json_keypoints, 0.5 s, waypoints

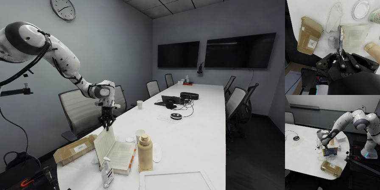R 564 82 201, -25 -4 -97, 35 -93 -5, 17. Camera 99 -537 662, 81 52 -28, 54 -84 -2
{"arm": {"points": [593.5, 87.6, 317.6, 557.2, 99.8, 202.3, 570.3, 65.0, 200.5]}}

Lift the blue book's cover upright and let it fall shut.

{"arm": {"points": [577.4, 95.4, 322.1, 543.7, 104.7, 205.8, 557.5, 69.7, 205.1]}}
